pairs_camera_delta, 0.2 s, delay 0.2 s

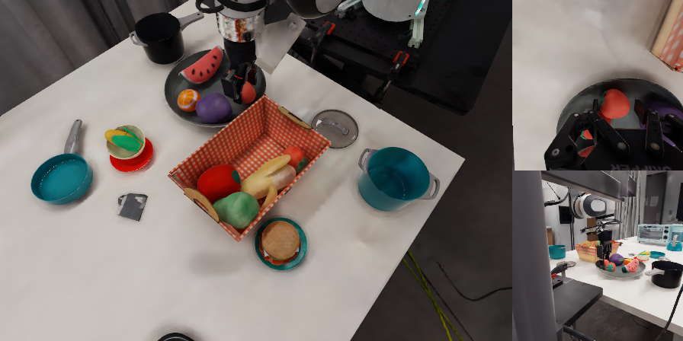R -26 -192 669, 1 45 90, -48 78 -39, 66. Camera 550, 0 -45 -89

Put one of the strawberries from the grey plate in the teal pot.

position x=+1 y=+2 z=+6 rotation rx=-0.1 ry=-0.3 rz=-0.2 grip=-40
